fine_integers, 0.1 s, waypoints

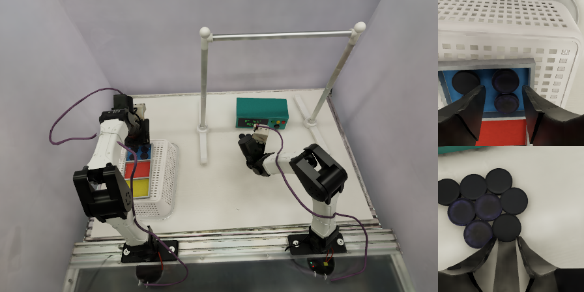R 414 -128 19, 83 -22 -52, -25 -97 0, 22. L 378 345 145, 37 1 -93, 5 -100 1, 38. Camera -112 48 926, 52 -1 -86, -4 -100 -1
41426,-12751,1878,26080,-3300,14728,2155,37849,34461,14536,-30819,-809,-5847,3849

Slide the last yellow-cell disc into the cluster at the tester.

38781,-12487,5177,26887,-1666,14540,2058,37743,34388,12783,-30836,-889,-5747,3898
